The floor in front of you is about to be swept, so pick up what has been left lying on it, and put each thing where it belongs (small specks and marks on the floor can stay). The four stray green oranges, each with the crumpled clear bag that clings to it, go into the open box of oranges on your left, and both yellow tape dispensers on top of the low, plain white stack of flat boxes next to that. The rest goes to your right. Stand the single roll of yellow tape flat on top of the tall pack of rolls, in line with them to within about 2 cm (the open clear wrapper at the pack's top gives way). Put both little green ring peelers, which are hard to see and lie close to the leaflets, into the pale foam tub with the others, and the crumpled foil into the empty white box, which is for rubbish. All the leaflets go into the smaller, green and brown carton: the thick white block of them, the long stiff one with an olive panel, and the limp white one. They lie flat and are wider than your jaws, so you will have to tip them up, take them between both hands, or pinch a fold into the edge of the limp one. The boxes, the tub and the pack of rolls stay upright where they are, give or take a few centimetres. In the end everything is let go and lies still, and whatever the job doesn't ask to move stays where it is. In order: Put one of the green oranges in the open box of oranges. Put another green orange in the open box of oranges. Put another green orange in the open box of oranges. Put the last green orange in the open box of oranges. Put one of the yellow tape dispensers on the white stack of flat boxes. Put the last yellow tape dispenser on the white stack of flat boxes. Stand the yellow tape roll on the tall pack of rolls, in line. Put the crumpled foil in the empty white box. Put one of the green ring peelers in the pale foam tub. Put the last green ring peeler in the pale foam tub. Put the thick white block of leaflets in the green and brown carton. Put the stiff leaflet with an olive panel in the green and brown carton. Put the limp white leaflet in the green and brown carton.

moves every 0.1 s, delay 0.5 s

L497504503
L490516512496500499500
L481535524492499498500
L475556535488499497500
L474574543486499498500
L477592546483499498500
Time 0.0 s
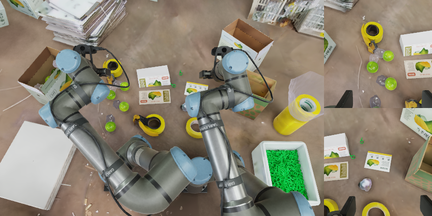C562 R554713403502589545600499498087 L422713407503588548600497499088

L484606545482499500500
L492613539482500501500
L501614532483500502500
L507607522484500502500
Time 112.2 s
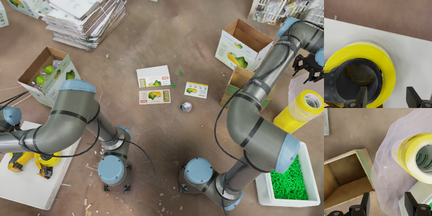C562 R642717406500600500566500425051 L310779358500600500504500600054

R471505499
R493500500
hold
hold
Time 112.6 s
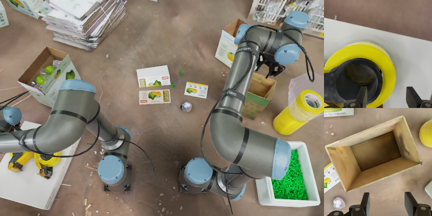C562 R605723413501600500567499425051 L310779358500600500504500600054

hold
hold
R497504502
R489516510
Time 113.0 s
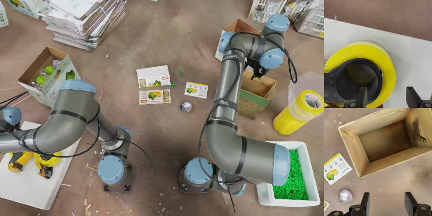C562 R598725413500600500567500426051 L310779358500600500504500600054

R477535521
R463554531
R451570534
R440581531499499500500
R432588523
R426592513
R426591502500499500500
R429587491
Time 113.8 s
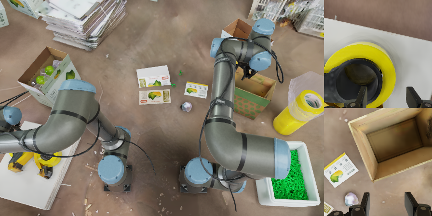C562 R586741423501600501567500426051 L310779358500600500504500600054

R437578482
R445567475
R457554474499499501500
R469540477
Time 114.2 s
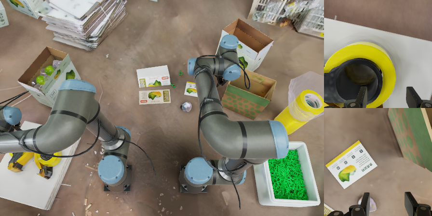C562 R561773429501600500568500427051 L310779358500600500504500600054

R482525485
R492511492
R498504498
R500501499
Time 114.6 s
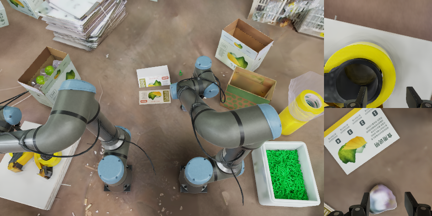C562 R540798422500600500569500427051 L310779358500600500504500600054

hold
hold
hold
R499506498500497499532
